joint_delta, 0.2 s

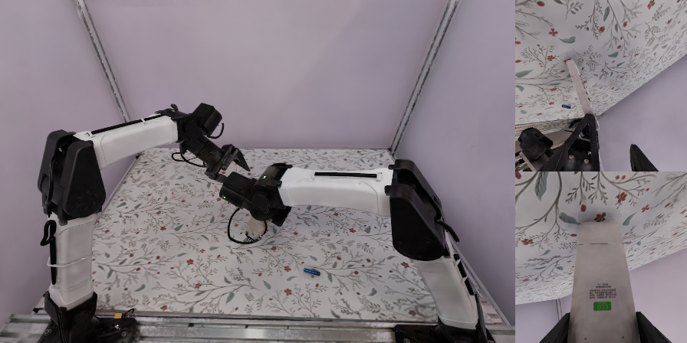R joints 64 126 106 -58 43 -87, 304 -26 124, 69 -15 -71, 45 85 26, 54. L joints -30 118 105 -53 38 -87, 358 66 181, -3 -70 -72, 73 -50 46, 54. Camera -175 -5 653, 76 3 -65, 3 -100 -2

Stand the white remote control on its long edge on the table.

R540473452601625497476 L495507492490510501499
